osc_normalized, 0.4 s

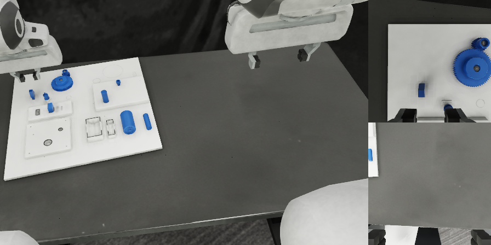R 334 -242 320, 1 -2 -100, 2 -100 2, 78. L 652 306 88, 2 1 -100, 8 -100 0, 25. Camera -122 5 700, 66 -11 -75, -17 -99 0

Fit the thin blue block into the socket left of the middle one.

[0.000, 0.000, 0.000, 0.000, 0.000, 0.000, -1.00, 0.025, 0.039, -0.116, 0.000, 0.000, 0.000, 0.33]
